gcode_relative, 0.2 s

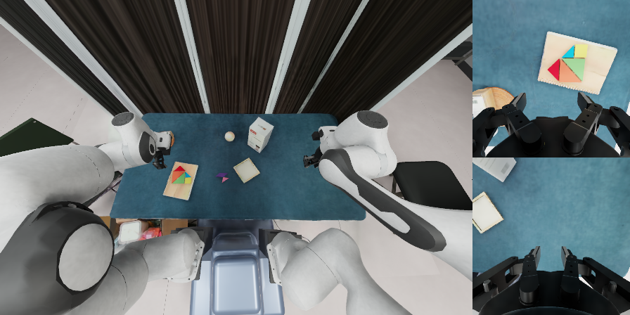R 358 -336 244, 0 0 -100, 6 -100 0, 36. L 402 377 158, 0 0 -100, -99 -10 0, 85. Camera 104 2 879, 40 1 -92, 3 -100 0

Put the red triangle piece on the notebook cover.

T1 G91 G1 X0.0 Y0.0 Z0.0 A0.0 B0.0 C0.0 S36.5
T2 G91 G1 X0.5 Y0.0 Z-0.4 A0.3 B0.0 C0.0 S84.8
